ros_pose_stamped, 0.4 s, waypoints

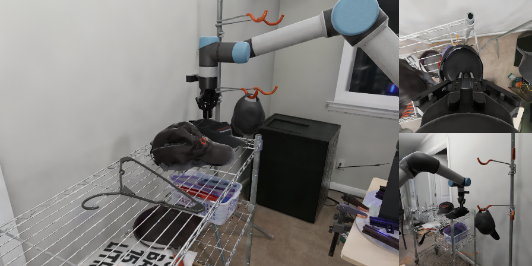R 710 348 98, 0 0 -100, 0 -100 0, 19. Camera 38 1210 406, 60 -72 -34, -77 -64 0
pose: {position: {x: 0.7097, y: 0.3481, z: 0.0983}, orientation: {x: 1.000, y: 0.002, z: -0.002, w: 0.000}}
gripper: {position: 0.0190}

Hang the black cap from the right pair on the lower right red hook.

pose: {position: {x: 0.7023, y: 0.3434, z: 0.2145}, orientation: {x: 1.000, y: 0.002, z: -0.001, w: 0.000}}
gripper: {position: 0.0001}
